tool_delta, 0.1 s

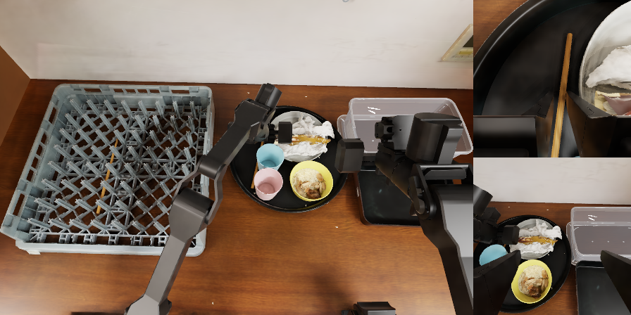R 278 528 294, -1 65 76, 100 1 1, 86. L 75 786 456, 18 93 30, 98 -16 -11, 13. Camera 805, -1 90 44, 100 1 0

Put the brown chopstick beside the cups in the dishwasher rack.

R500500500 L501495499499500500500
